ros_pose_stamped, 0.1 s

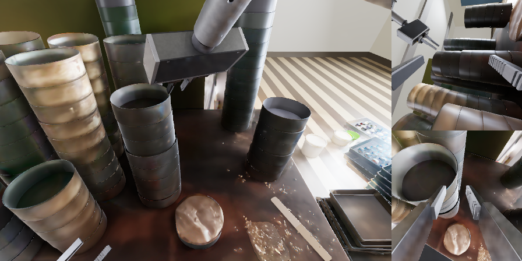R 544 26 435, 61 30 -73, 42 -91 -2, 29. L 285 197 210, 73 -62 29, 22 -18 -96, 92. Base. Head -4 39. Camera 135 -5 634, 78 -3 -63, -3 -100 1
right_pose: {position: {x: 0.5444, y: 0.0256, z: 0.4353}, orientation: {x: -0.909, y: -0.198, z: -0.357, w: 0.088}}
right_gripper: {position: 0.0293}
left_pose: {position: {x: 0.2845, y: 0.1971, z: 0.2096}, orientation: {x: -0.251, y: 0.542, z: -0.727, w: 0.338}}
left_gripper: {position: 0.0920}
base: {forward: 0.0000, left: 0.0000, turn_left: 0.000}
head: {pan: -0.071, tilt: 0.680}

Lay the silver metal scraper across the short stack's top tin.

right_pose: {position: {x: 0.5008, y: 0.0001, z: 0.4335}, orientation: {x: -0.909, y: -0.197, z: -0.357, w: 0.087}}
right_gripper: {position: 0.0298}
